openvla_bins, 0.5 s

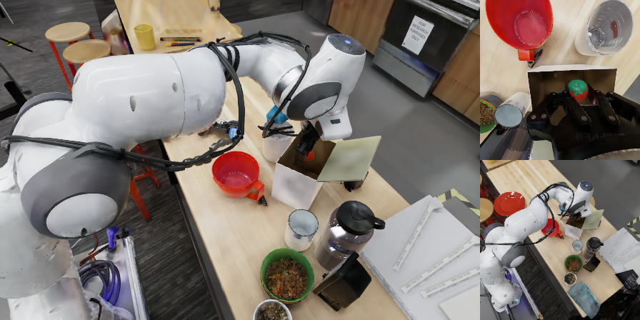R 178 -17 769, -4 56 83, 55 -68 48, 39. Camera 697, 0 -66 -75

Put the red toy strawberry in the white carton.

127 157 163 131 128 129 0
